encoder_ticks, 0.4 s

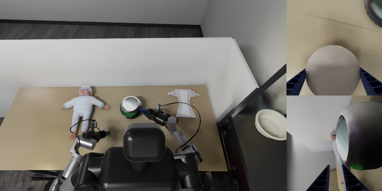R joints -25 -25 23 -74 -120 35 -97, 489 -8 170, 60 78 -15, -8 -12 -99, 24. L joints 15 42 0 -125 39 61 61, 326 297 94, 55 -16 -82, 10 -96 26, 95. Camera -93 -20 1284, 54 -1 -84, -2 -100 0
1758,1766,2308,1210,682,2446,940,24,2213,2529,2053,621,2492,2744,2742,95

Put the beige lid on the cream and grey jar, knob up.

1771,1765,2288,1207,663,2479,918,25,2165,2517,2042,605,2530,2763,2726,82
